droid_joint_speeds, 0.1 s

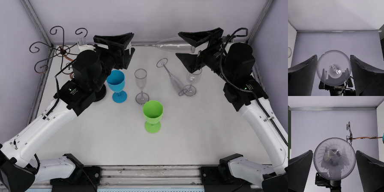R joints 19 64 66 -4 -18 91, 320 -110 432, 81 59 -2, -2 0 -100, 79. L joints -38 68 68 -1 -16 -89, 330 65 433, 93 -37 -2, 1 -2 100, 59. Camera -184 2 958, 51 2 -86, 0 -100 -3

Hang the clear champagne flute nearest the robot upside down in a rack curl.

[0.00, 0.00, 0.00, 0.00, -0.01, 0.00, 0.11, 0.00, 0.00, -0.01, 0.01, 0.00, 0.00, 0.46]
